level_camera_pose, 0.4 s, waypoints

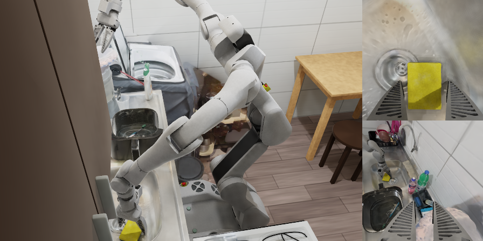R -388 634 1309, -35 75 -56, -93 -21 30, 43. L -212 1219 737, 0 100 0, 95 0 -32, 108. Base. Head 0 41. Camera 1102, 0 63 77, 100 0 0
R403658577465575444407479530043 L447805434500600500595500468108 B500500500 E500500

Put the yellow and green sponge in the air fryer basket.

R403658577465575444407479530045 L447805435500600500595500467103
